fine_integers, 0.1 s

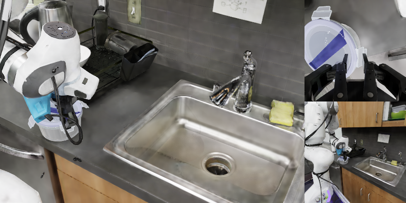R 402 278 204, 12 29 -95, -36 -88 -32, 32. Camera -92 -394 818, 67 48 -56, 59 -81 0
40153,27765,20412,-27687,5489,-884,3170

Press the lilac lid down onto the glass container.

40218,28219,23179,-28163,5590,-708,6184
